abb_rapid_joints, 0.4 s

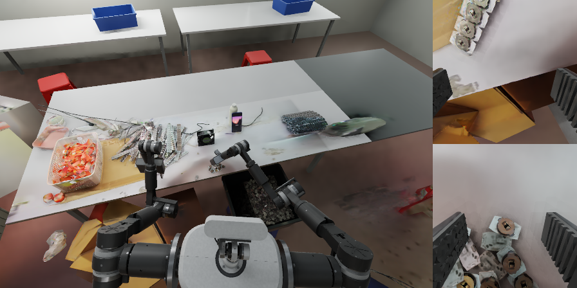R joints -37 104 56 -57 20 77 -1, 656 66 41, 39 32 -86, 62 -78 -1, 57. L joints -125 -99 95 -109 7 146 -3, 485 429 86, -2 -1 -100, -1 -100 1, 80. Camera -119 50 1163, 63 2 -78, 5 -100 2
T_ROB_R: MoveAbsJ [-37.0,104.1,56.3,-56.6,20.4,77.5,-0.6], vmax, fine, tool0;
T_ROB_R: g_MoveTo 57.3;
T_ROB_L: MoveAbsJ [-124.9,-99.3,94.7,-109.2,7.3,145.6,-3.1], vmax, fine, tool0;
T_ROB_L: g_MoveTo 80.0;

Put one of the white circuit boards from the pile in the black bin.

T_ROB_R: MoveAbsJ [-35.8,104.5,55.8,-53.7,20.8,76.0,-0.3], vmax, fine, tool0;
T_ROB_R: g_MoveTo 55.2;
